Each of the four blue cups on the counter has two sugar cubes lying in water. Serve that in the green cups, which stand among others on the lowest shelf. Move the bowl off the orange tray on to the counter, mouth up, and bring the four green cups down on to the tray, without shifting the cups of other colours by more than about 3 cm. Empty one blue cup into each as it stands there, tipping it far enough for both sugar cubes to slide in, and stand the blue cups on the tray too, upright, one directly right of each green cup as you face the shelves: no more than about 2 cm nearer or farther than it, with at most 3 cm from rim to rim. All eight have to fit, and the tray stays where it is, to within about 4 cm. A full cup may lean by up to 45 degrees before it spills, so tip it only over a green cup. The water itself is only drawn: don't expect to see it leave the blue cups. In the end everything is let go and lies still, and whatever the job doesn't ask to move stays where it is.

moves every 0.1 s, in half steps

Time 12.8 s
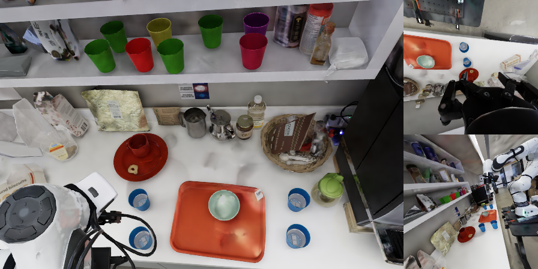C554 R412653297475593527403476493088e453599162

R516516509498508501495
R530532517498518501495
R561562535494536505487
R587586551494550507491
R609608561492562506483
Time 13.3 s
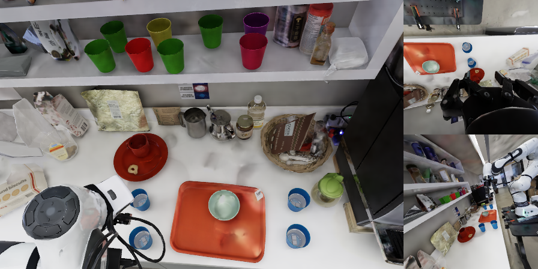C554 R418659300477593528403474506074e450598163

R621622565491568508491
R626630562489572509484
R627632558488576511492
R624634553488578511487
R625636551488578511494
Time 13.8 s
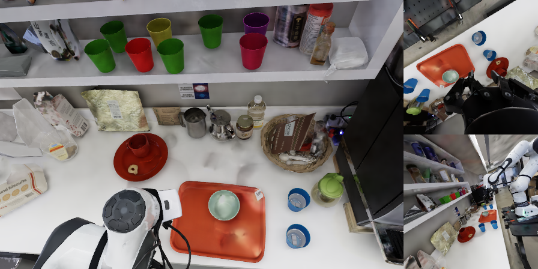C554 R443684311487594531419472552052e440586180

R624638545488578511490
R626640541486578513495
R628644533486580513493
R630646532486580513500
R631646528486582511500
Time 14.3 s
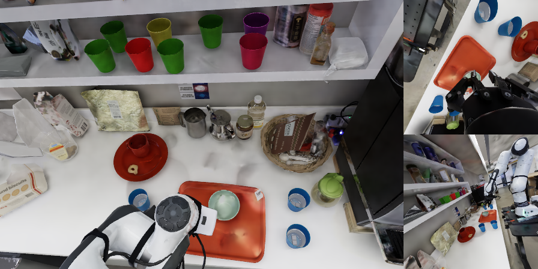C554 R466709315495596528456473585042e442577211

R634646527486582511500
R625640522486576511500
R617632520489570509500
R595606517490556505500
R577582516493542504500
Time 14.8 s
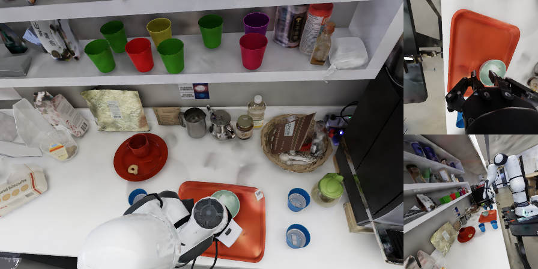C554 R486731316500598521497479598042e453580243

R550550515498526501500
R531524513500518500500
R515506513502510501500
R507496510
R506494508
